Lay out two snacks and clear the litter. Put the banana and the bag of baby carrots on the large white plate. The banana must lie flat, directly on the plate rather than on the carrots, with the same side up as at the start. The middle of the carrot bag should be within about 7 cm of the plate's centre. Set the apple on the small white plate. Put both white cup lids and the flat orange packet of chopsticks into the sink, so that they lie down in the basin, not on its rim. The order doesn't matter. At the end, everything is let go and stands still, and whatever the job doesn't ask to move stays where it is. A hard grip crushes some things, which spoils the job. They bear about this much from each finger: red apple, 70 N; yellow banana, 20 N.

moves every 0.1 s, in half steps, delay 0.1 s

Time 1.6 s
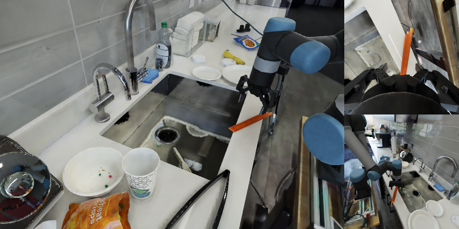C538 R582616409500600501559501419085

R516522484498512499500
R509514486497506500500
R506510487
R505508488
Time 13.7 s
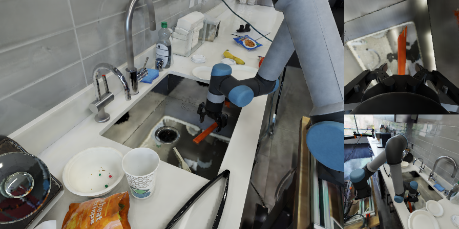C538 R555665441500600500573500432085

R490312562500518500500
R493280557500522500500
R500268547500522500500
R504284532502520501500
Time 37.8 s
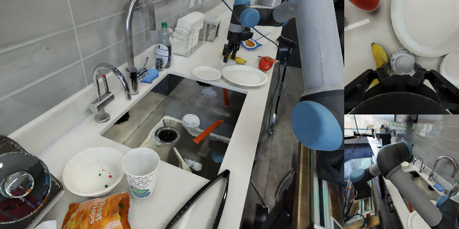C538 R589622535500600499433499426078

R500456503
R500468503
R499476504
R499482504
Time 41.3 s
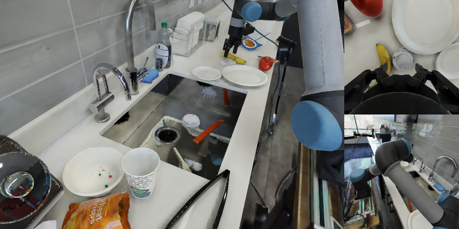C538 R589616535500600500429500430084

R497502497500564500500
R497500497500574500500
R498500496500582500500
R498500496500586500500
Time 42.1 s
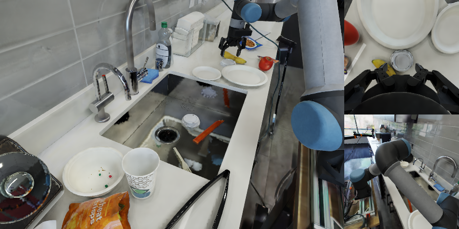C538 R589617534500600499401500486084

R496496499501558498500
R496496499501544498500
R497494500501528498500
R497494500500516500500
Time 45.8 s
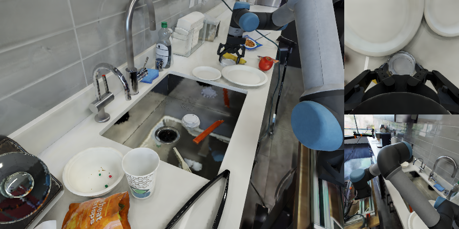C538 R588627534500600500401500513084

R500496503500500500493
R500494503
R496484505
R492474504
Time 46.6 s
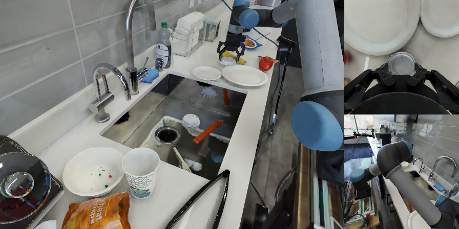C538 R587622534500600499401500513081

R483452504
R487462502
R490472502
R496482502
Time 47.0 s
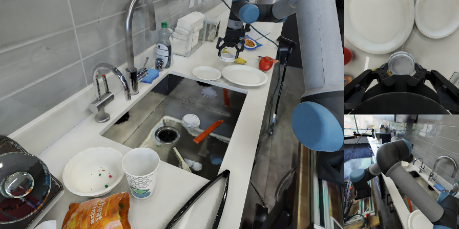C538 R585618534500600499401500513081

R496490502
R499494502
R499496502
hold
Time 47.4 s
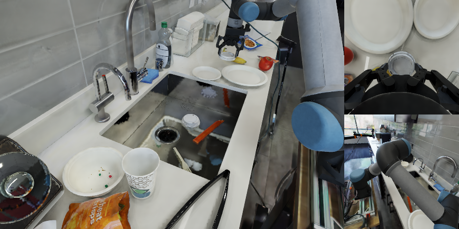C538 R585617534500600499401500513081

hold
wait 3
R475502489501492498490
R410504455501472498490
R320510400500444500490
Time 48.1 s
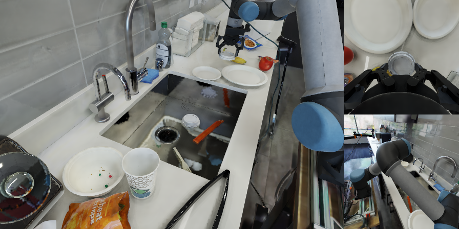C538 R583616534500600500401500511081

R232518331500412500490
R267520345498422499490
R328518375498442499490
R303520333498428499490
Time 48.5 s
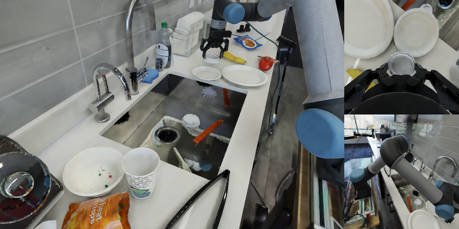C538 R555616518500600501402500481081

R269524281498410499490
R305522306497422500490
R357520347497442500490
R356520323497436500490
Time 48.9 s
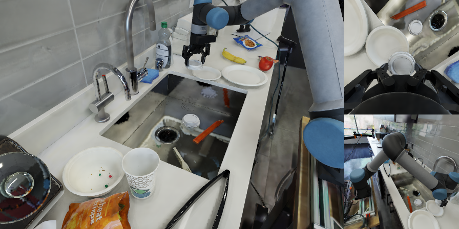C538 R531618498500600501413500452081

R359520310498432499490
R371520318498436499490
R406518357498452499490
R445516404498470499490
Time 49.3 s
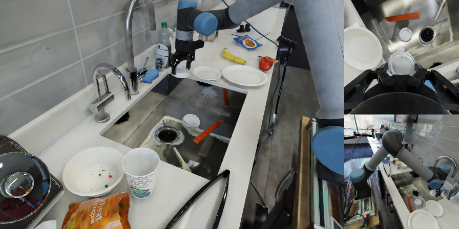C538 R515619478499600501427500431081

R474514444498484499490
R492512469498492499490
R500510482
R503510487
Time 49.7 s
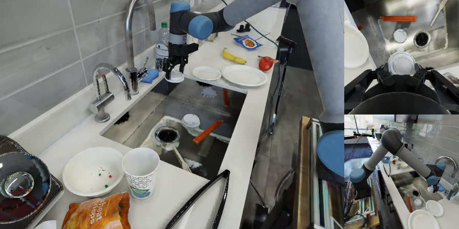C538 R511619473499600501432500427081

R505510491
R505508494
R504504498
hold
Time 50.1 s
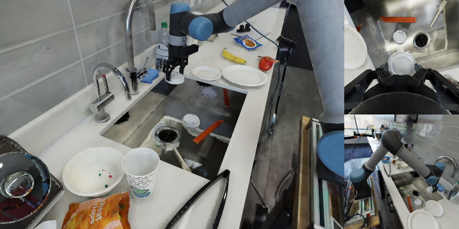C538 R512621471500600500433500426081

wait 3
R498526506
R494594510
R491684514
R495764509
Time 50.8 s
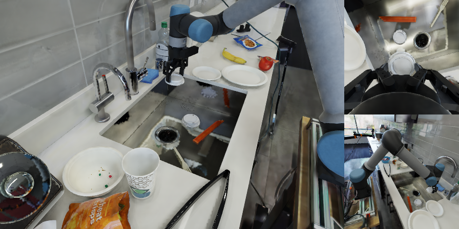C538 R512626472500600500433500426081

R496730505
R505742494
R509700486
R509648486
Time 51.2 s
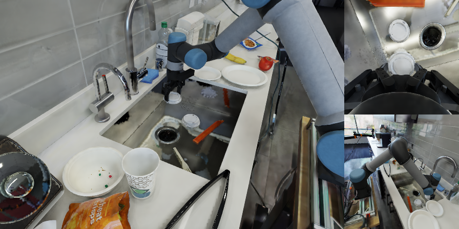C538 R511655473500600501433500426080

R508598488
R505558491
R505532494
R503518497
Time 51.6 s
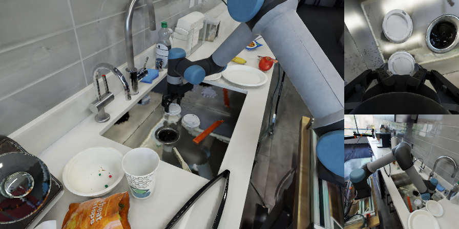C538 R512666472500600501433500426080

R501506498
hold
R499492502
R499490502
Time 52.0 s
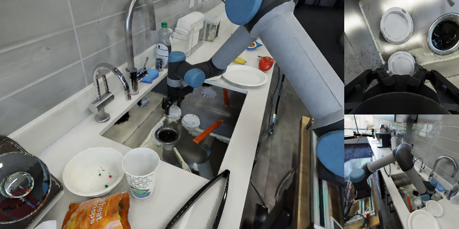C538 R512668471500600500433500426080

R499490502
R497490503
R497490503
R497492503
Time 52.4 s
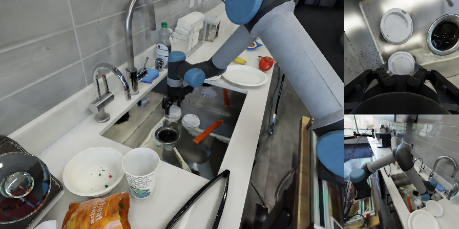C538 R512668471500600500433500426080

R497494503
R499496502
hold
hold
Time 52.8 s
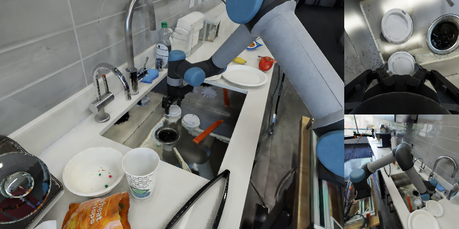C538 R512667471500600500433500426080

hold
R500502500500500500514
hold
hold
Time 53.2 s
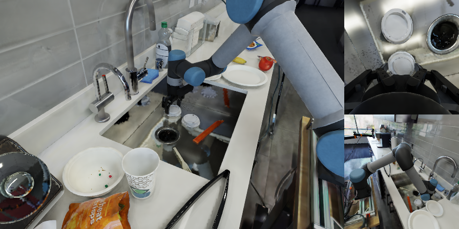C538 R512667471500600500433500426080

hold
hold
hold
hold
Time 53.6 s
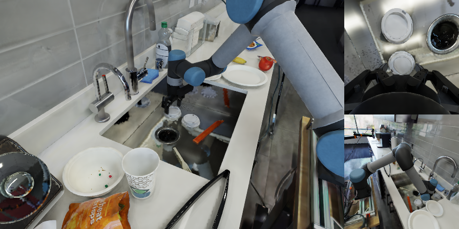C538 R512667471500600500433500426085

R497476503
R494406508
R492316512
R494236508
R496270505
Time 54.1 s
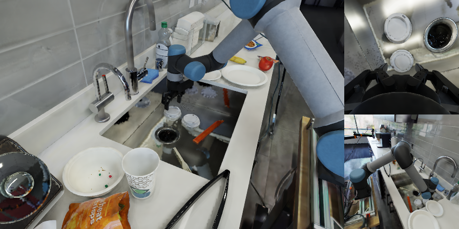C538 R511654472500600500433500426085

R504260495
R506300490
R506354490
R505402491
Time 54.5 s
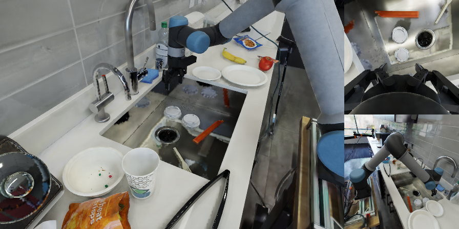C538 R512628472500600500432500426085

R503444497
R501470498
R500482500
R500488500
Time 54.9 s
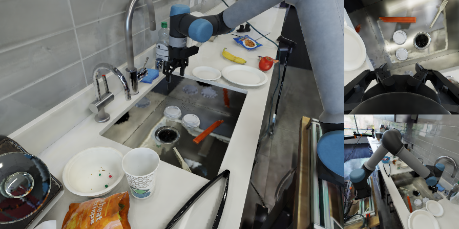C538 R512622471500600500432500426085

R499492502
R499496502
hold
hold
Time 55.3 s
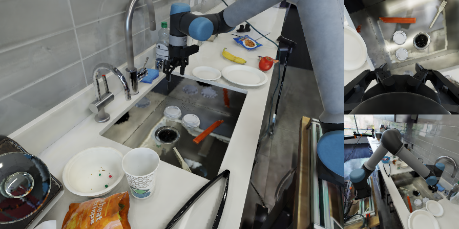C538 R512621471500600500432500426085

hold
R503500505
R517496520500496500500
R539494541500492500500
R566490564500486500500
R598484588500480500500
R628480609500476500500
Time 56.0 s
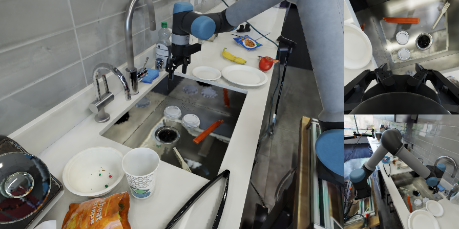C538 R517620476500600500435500424085

R659474624500470500500
R687472635500466500500
R713468641500462500500
R671474608500470500500
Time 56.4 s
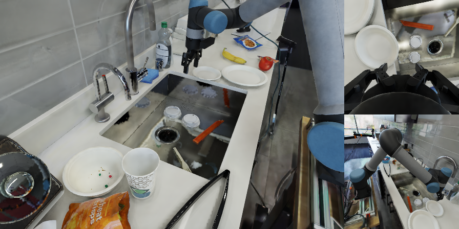C538 R537617491500600500446500416085

R688474606500468500500
R703472604500466500500
R735468607500462500500
R690474582500470500500
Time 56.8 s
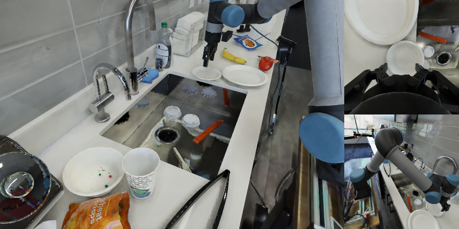C538 R560614505500600500458500409085

R707472578500468500500
R717472568500468500500
R739470564500464500500
R753468557500462500500
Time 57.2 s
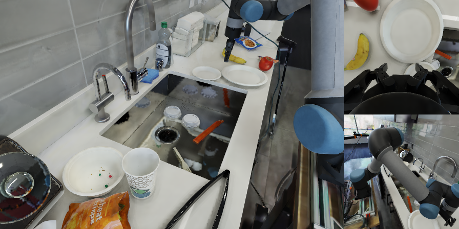C538 R586610514500600500471500404085

R696476540500472500500
R690476530500472500500
R681478522500474500500
R677478516500474500500
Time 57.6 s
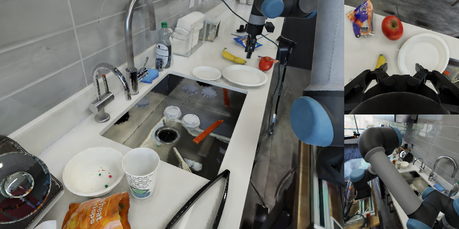C538 R611607519500600500484500401085

R666478512500476500500
R641482507500480500500
R605486503500484500500
R568490500500490500500
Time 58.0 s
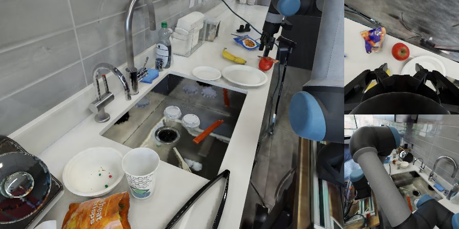C538 R630605520500600500493500400085

R540494500500494500500
R521496500
R510498501
R504500501
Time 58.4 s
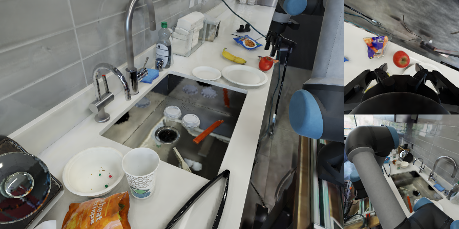C538 R635604520500600500496500400085

R503500500
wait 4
R499534502
R499598502
R497630500
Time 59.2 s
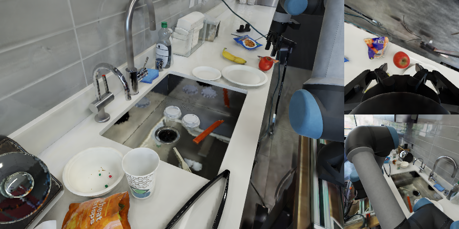C538 R635605521500600500496500400085

R498620496
R496592492
R495560490
R496540489
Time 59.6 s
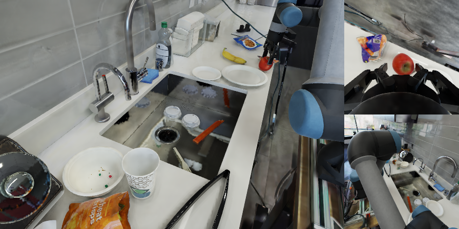C538 R635617522500600501496501400085

R496528489
R496520489
R496512492
R497504495
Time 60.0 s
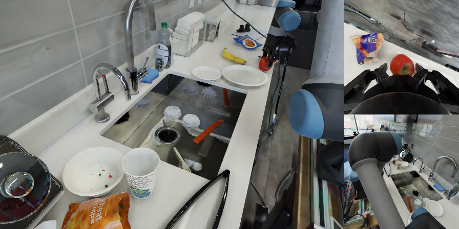C538 R635621521500600500496500400085

hold
R500496500
R500494503
R500494503
R500494503
R500494503
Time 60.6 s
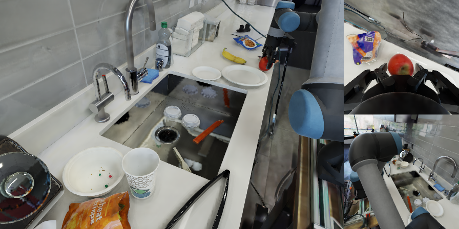C538 R635621520500600499496499400085

R502494504
R502494504
R502494504
R502494504503500500476
R502494504503500500476
R502496504503500500476
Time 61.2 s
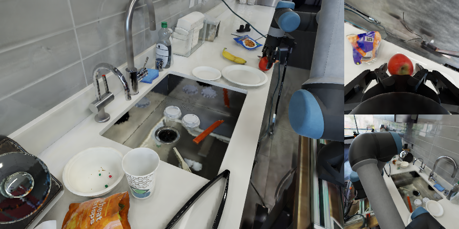C538 R635621520500600499496499400085

hold
R500500500500500500487
R501502498499500502493
R500492497499500502493
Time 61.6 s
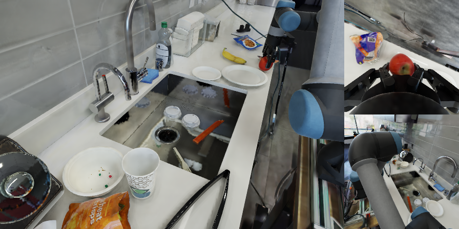C538 R635620521500600500496500400068

R500480497499500502493
R498466499
R500458500
R500452503
R500448503
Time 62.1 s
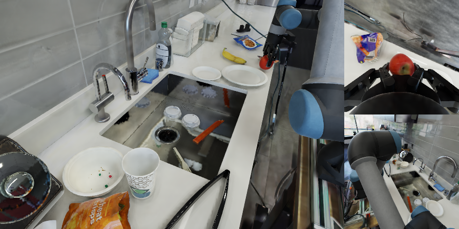C538 R635617520499600500496500400068

R500450503
R500462503
R500472503
R502482504
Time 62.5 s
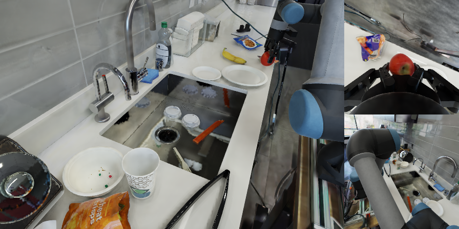C538 R635612520499600500496500400068

R502490504
R502492504
R502494504
R500494503
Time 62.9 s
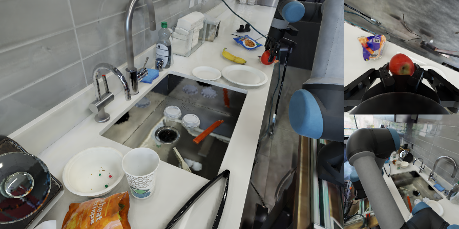C538 R635611520499600500496500400068

R500496503
hold
hold
hold
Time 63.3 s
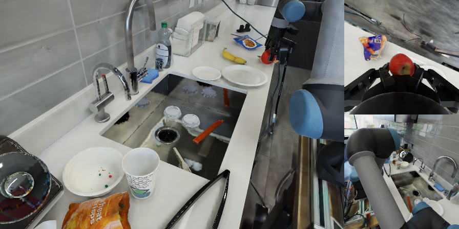C538 R635610520500600500496500400068

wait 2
R493502499500496500490
R474502499500486500490
R447502497500472500490
R415502496500454500490
R381502491500436500490
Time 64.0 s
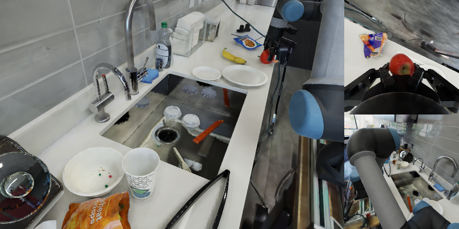C538 R631610520500600500503500400068

R350502486500418500490
R323502476500402500490
R303502467500390500490
R288502457500382500490
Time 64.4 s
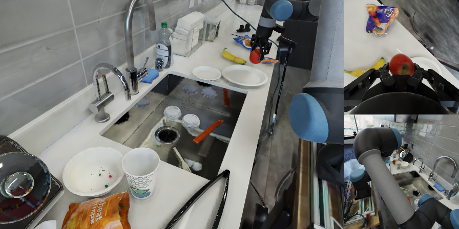C538 R613610519500600500537500407068

R278502446500376500490
R277504435500372500490
R281504425500374500490
R290504420500376500490
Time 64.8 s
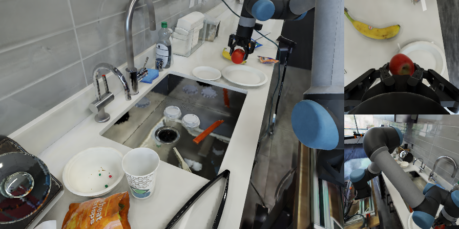C538 R587610513500600500578501438068

R306506414498384499490
R325508415498394499490
R350508420498408499490
R381508430498426499490
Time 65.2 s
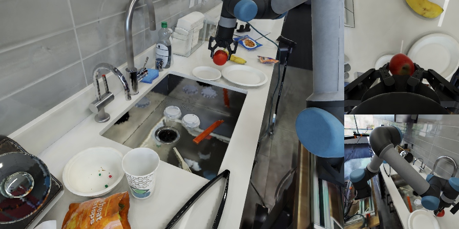C538 R563610505500600500598501481068

R413508445498446499490
R447508460498464499490
R471508473498480499490
R487508481498490499490
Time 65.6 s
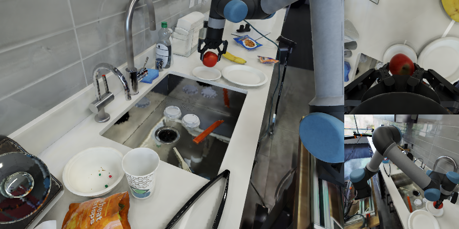C538 R553609499500600501600500502068

R494510485
R499510489
R501510490
R502508491
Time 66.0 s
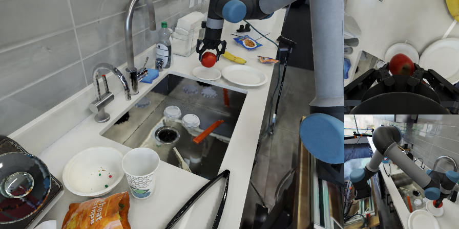C538 R553610499500600500600500504068

R501506493
R501504496
hold
hold
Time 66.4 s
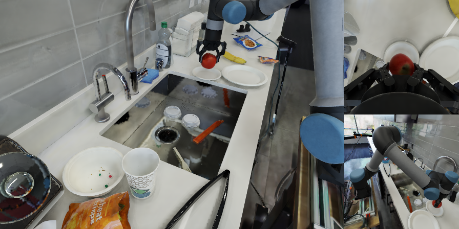C538 R553611497500600500600500504068

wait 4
R500516503
R500548503
R500566503
R500562500
R501550498
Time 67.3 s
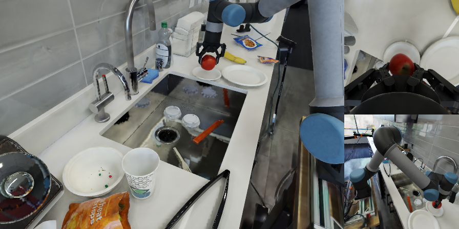C538 R553615498500600501600500504068

R501534496
R501522496
R501516496
R501514496
